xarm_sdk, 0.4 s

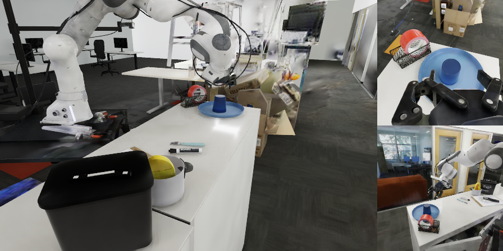R 710 29 145, 15 75 -65, 98 -20 0, 84. Camera 496 -1098 409, 5 92 -38, 100 -5 0
arm.set_servo_cartesian([709.9, 28.8, 144.8, 179.7, -49.6, 78.9])
arm.set_gripper_position(850)

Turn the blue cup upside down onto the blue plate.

arm.set_servo_cartesian([709.9, 27.1, 147.0, 180.4, -49.5, 78.4])
